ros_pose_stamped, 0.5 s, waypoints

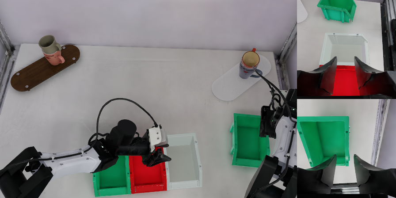R 344 -452 114, 42 -4 -91, -6 -100 1, 42. L 254 -102 134, 17 -93 -33, -98 -18 1, 41. Camera -179 -64 1196, 51 2 -86, 5 -100 0
right_pose: {position: {x: 0.3438, y: -0.4520, z: 0.1140}, orientation: {x: 0.976, y: -0.029, z: 0.216, w: 0.012}}
right_gripper: {position: 0.0418}
left_pose: {position: {x: 0.2540, y: -0.1019, z: 0.1337}, orientation: {x: 0.627, y: -0.520, z: 0.443, w: 0.375}}
left_gripper: {position: 0.0412}

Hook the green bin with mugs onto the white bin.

right_pose: {position: {x: 0.3460, y: -0.4554, z: 0.1221}, orientation: {x: 0.976, y: -0.028, z: 0.218, w: 0.007}}
right_gripper: {position: 0.0423}
left_gripper: {position: 0.0417}
